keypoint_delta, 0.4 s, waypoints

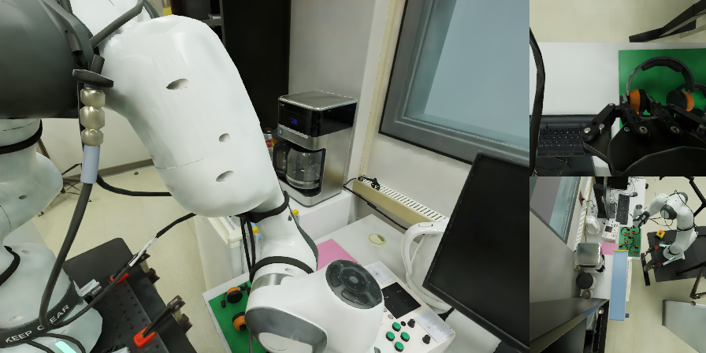R 103 614 215, 0 100 0, -51 0 86, 35. Camera 697, -1 50 87, 100 1 0

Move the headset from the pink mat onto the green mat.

R498517498481499530517500470
